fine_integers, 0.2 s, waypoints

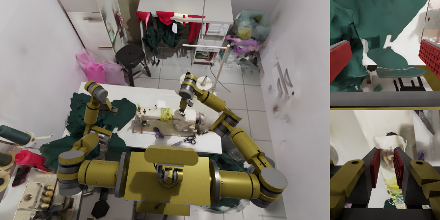R 460 -78 279, 1 0 -100, -95 32 -1, 18. L 405 435 225, -2 2 -100, 2 -100 -2, 83. Camera -40 21 1326, 42 2 -91, 8 -100 1
45998,-7764,27865,-18255,25469,-90,1823,40526,43454,22497,-31256,-329,262,8300

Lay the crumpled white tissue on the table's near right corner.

46368,-9110,27851,-19384,24066,-239,1488,40528,43452,22501,-31269,-320,268,8300
